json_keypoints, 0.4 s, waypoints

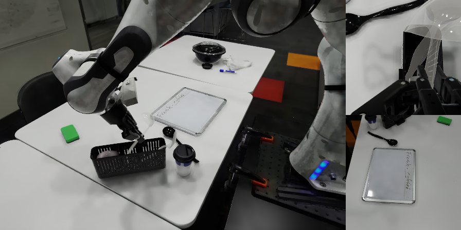R 546 123 154, -42 -30 -86, -59 80 2, 15. Camera 205 582 655, 34 -73 -59, -91 -42 0
{"arm": {"points": [596.9, 158.2, 256.4, 556.4, 108.6, 153.4, 535.5, 136.8, 154.0]}}

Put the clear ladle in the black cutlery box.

{"arm": {"points": [600.2, 159.6, 247.0, 557.7, 116.5, 142.9, 545.9, 132.6, 143.0]}}
